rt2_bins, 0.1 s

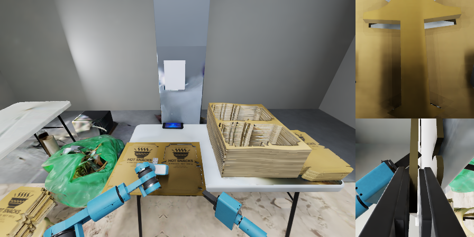R 504 -125 24, 70 72 -1, 0 -1 -100, 5. L 651 121 22, 65 -5 -76, -7 -100 1, 72. Base. Camera 54 -1 695, 87 1 -50, 0 -100 -1

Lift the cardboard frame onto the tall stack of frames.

0 128 128 129 128 128 128 255 128 128 128 128 128 128 0 128 128 128
